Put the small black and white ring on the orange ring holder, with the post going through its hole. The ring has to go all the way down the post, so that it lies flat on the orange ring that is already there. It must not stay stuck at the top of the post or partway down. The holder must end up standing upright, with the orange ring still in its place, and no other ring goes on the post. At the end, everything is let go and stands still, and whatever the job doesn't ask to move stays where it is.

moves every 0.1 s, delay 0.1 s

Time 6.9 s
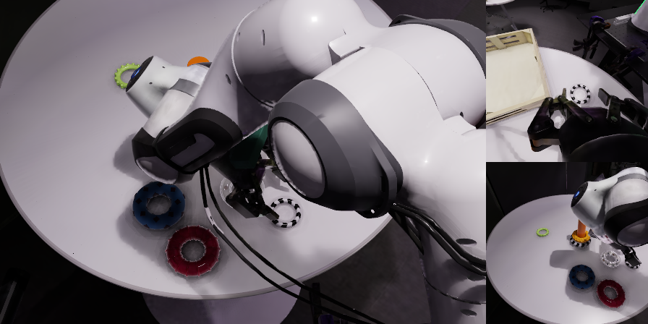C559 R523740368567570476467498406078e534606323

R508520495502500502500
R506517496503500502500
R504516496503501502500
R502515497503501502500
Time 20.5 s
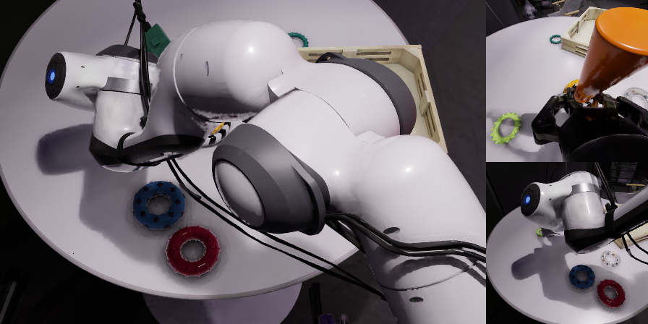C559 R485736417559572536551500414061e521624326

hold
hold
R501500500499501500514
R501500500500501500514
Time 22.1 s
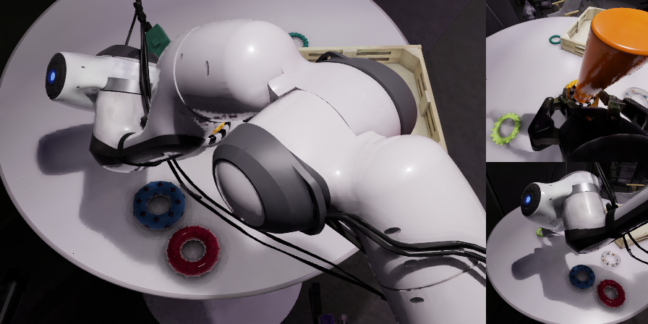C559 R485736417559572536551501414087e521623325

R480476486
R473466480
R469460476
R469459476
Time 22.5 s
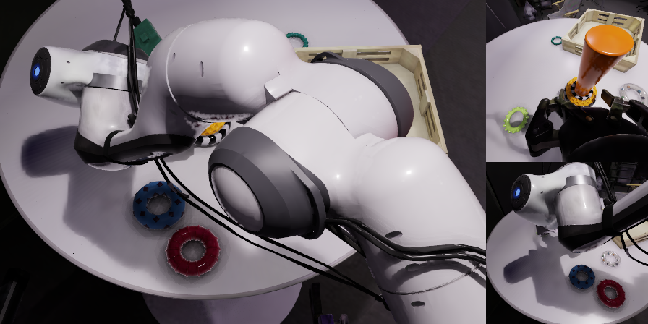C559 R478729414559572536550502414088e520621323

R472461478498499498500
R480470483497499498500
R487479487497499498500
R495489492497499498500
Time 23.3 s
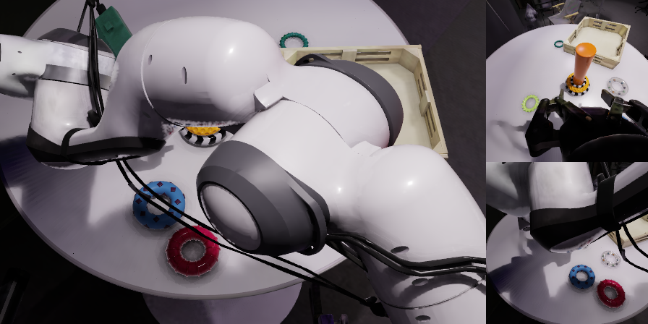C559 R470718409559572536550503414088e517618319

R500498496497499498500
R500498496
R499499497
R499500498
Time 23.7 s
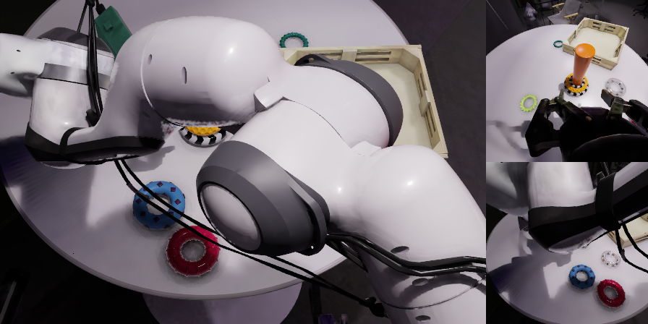C559 R470717408560572535551500414088e517618319

hold
hold
hold
hold
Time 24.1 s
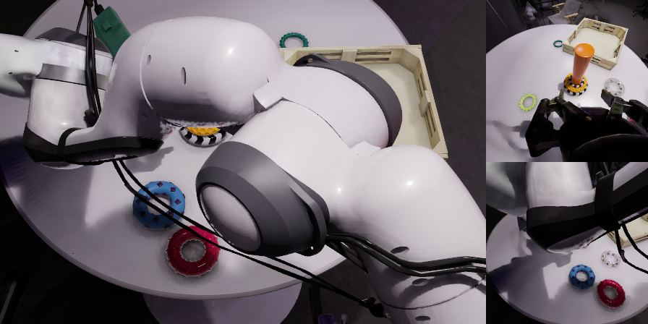C559 R470717408560572535551499414088e517618319

hold
hold
hold
hold
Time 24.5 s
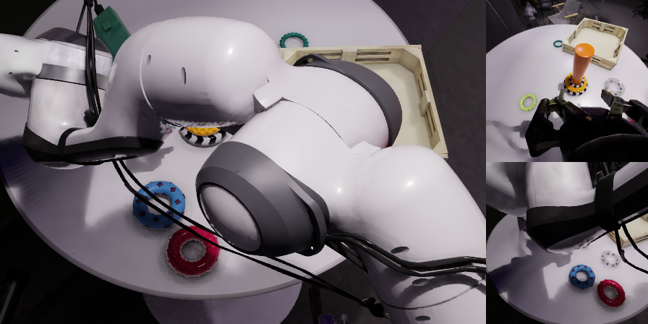C559 R470717408560572535551499414088e517618319

hold
hold
hold
hold
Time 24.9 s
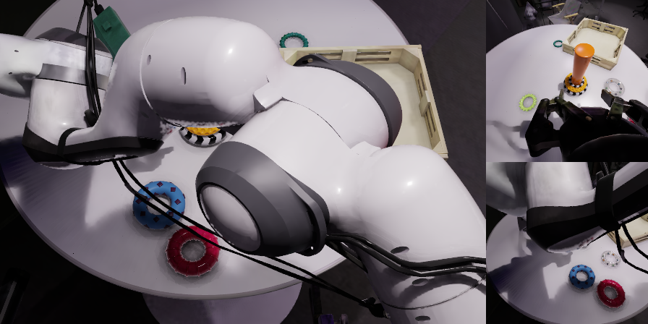C559 R470717407560572535551499414088e517618319

hold
hold
hold
hold
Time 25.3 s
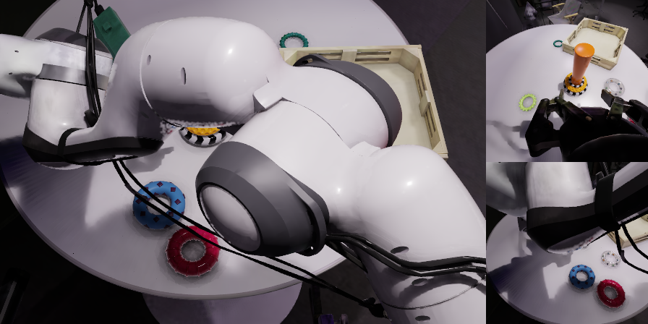C559 R470717407560572535551499414088e517618319

done
